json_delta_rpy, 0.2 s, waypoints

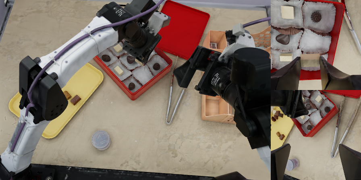R 282 -177 263, 76 34 -56, 8 -90 -43, 87. L 407 -41 117, 25 -35 -90, -63 -77 13, 35. Camera -3 -43 808, 38 2 -92, 7 -100 1

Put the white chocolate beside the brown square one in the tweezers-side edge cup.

{"right": {"position": {"x": 0.1, "y": -0.1, "z": 0.2}}, "left": {"position": {"x": -4.4, "y": -17.2, "z": -4.3}, "rotation": {"roll": -0.7, "pitch": 0.9, "yaw": -5.8}, "grip": 0.03}}
